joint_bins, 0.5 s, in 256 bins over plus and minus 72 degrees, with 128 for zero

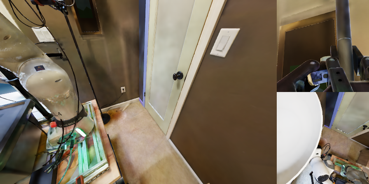R joints 18 -19 57 -109 -5 147 28, 663 -128 1322, 66 -42 -62, 54 84 0, 18. Camera -419 -138 1221, 69 -41 -59, -52 -85 -1

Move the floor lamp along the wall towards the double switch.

130 129 127 129 125 127 130 0
